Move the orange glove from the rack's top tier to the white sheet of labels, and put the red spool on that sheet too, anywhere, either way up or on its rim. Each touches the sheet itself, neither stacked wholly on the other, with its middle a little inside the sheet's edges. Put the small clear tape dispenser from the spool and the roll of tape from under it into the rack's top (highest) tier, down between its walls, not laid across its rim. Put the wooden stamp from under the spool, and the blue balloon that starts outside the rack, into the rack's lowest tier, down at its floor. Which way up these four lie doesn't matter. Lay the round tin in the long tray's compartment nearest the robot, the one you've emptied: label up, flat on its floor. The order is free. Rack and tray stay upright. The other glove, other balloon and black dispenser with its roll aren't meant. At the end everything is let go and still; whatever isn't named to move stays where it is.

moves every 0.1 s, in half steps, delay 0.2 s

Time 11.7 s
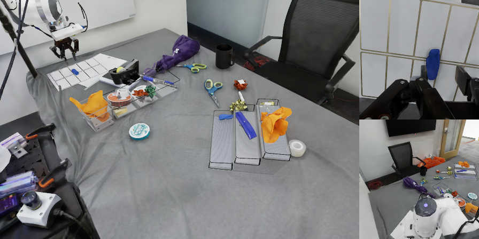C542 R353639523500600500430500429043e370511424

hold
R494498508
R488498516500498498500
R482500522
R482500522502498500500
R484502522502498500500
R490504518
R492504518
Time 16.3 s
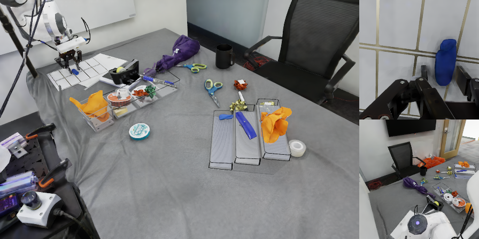C542 R349657530500600500429500430042e367526433

R502500494500500500470
R502500496500500500480
R502500496498500500482
R502500496498500500482
R502500496498500500482
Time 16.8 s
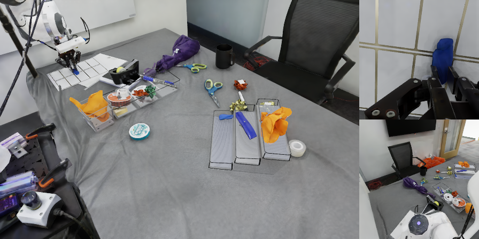C542 R348657530500600501429501430018e367525433

R502500496
R502500496
R502500496
R502500496
R502500496
R502500496
R502500496
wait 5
R498478492
R498456484
R506424480500504502490
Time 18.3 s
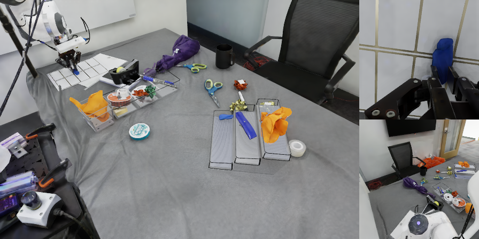C542 R349657529501600500429500430018e367524432

R512396482502508502490
R530398474502514502490
R547412463504520500490
R557432453504526500490
R559444449504530502490
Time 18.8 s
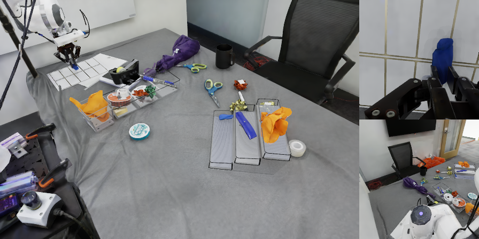C542 R355645525501600499425500434018e369515427

R557448453504530502490
R555448459506530502490
R553446463508530502490
R553446465510532502490
R555448465510532502490
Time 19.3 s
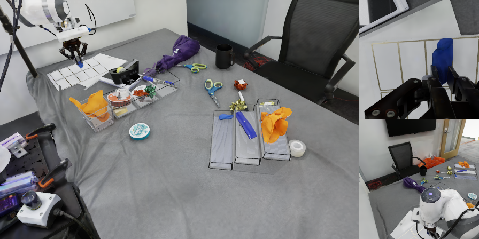C542 R369638513502600496414500449018e373505418

R557450465510532500490
R559452465510532500490
R560454467510532500490
R562456469510530500490
R564458469510530498490
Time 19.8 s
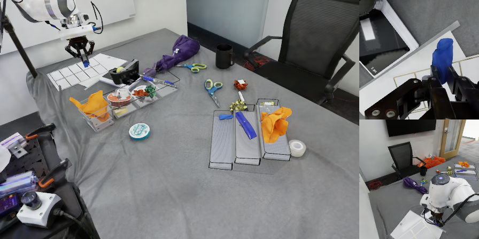C542 R383631502501600496406500467018e375497409

R566460469510532498490
R564460471510532498490
R564462471510532498490
R566464473512532498490
R566466475512530498490
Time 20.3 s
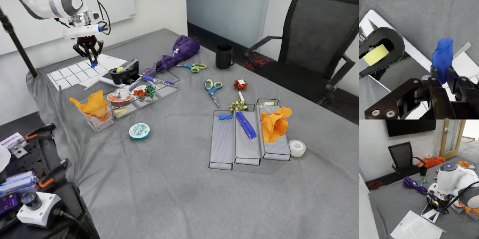C542 R398627492501600496401501487018e375492401

R568470473510530498490
R570474473510532496490
R570476475510532496490
R570480477510532496490
R572482477510532498490
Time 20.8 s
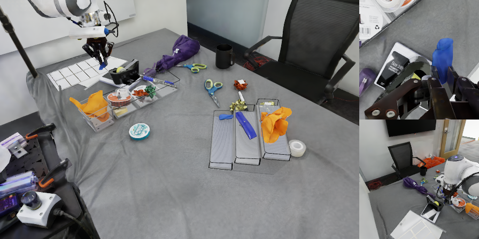C542 R412624481501600496400502507018e376489395

R572484479510530496490
R574488479510530496490
R574490479510532496490
R574492479510532496490
R576492479510532496490
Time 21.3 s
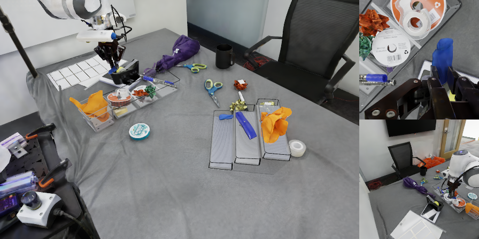C542 R425624472501600496403502525018e377488392

R578492481510532496490
R578494483510530496490
R580494485510530496490
R584494487510530496490
R586496489510530496490
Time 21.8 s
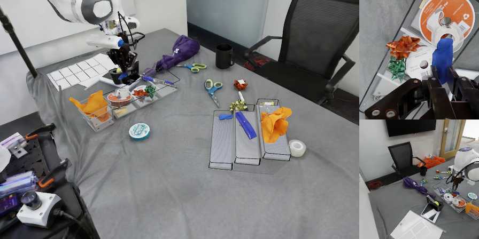C542 R441625459501600496412503547018e381488388

R590498491510532496490
R594502493510532496490
R596504495510532496490
R598506493510530496490
R598508493508530496490
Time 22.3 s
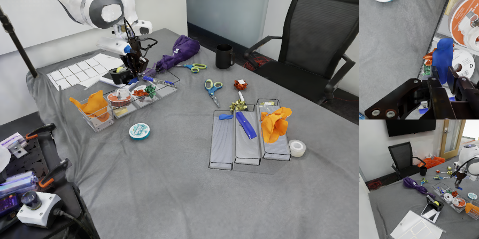C542 R454625448502600497423503564018e384489386

R598508493508530496490
R600508493508532496490
R600508491508532496490
R600508489508530498490
R600510489506530498490
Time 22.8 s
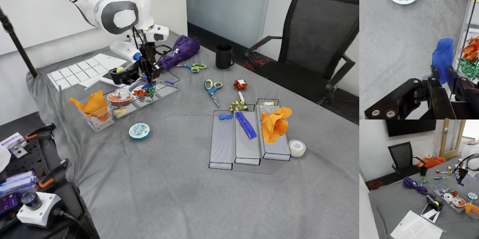C542 R468626440503600498436503577018e388492384

R602510488506530498490
R600510487506530498490
R600510487506532498490
R602510486506532498490
R602510486506532498490
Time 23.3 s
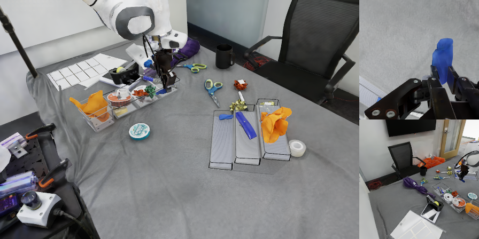C542 R484627429504600499455503589018e395497382

R604512484506530500490
R604514484504530500490
R604514484504530498490
R606516484506530498490
R606518484506532498490
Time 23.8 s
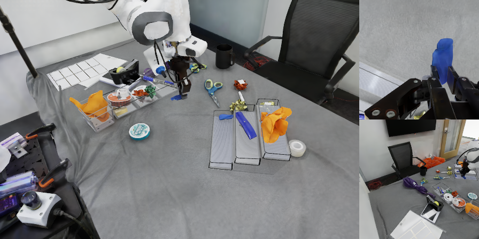C542 R498628420504600499472502596018e401502381

R606518484506530498490
R606520482506530498490
R608520482506530498490
R606522482504532498490
R604524486504530498490
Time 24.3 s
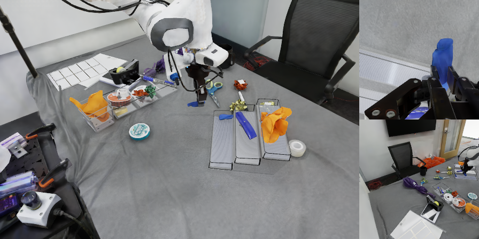C542 R512629410504600499492501600018e408510379

R594526491504526498490
R584526497506522498490
R574524503506518498490
R566520507504514496490
R554516511504510496490
